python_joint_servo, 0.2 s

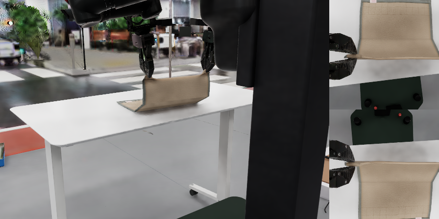R joints -78 -53 73 -141 -92 89 -10, 275 -134 172, 8 17 -98, 99 -7 7, 9. L joints -63 61 -75 -154 -3 84 -70, 299 156 173, 6 -18 -98, -99 9 -8, 9. Camera -814 881 378, 78 -57 -25, -59 -81 0
right.servo_j([-1.367, -0.925, 1.276, -2.466, -1.598, 1.560, -0.172])
right.gripper.move(0.009)
left.servo_j([-1.097, 1.067, -1.312, -2.681, -0.047, 1.461, -1.219])
left.gripper.move(0.009)

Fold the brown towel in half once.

right.servo_j([-1.447, -0.928, 1.297, -2.447, -1.393, 1.549, 0.068])
right.gripper.move(0.000)
left.servo_j([-1.178, 1.030, -1.307, -2.586, -0.039, 1.415, -1.266])
left.gripper.move(0.000)
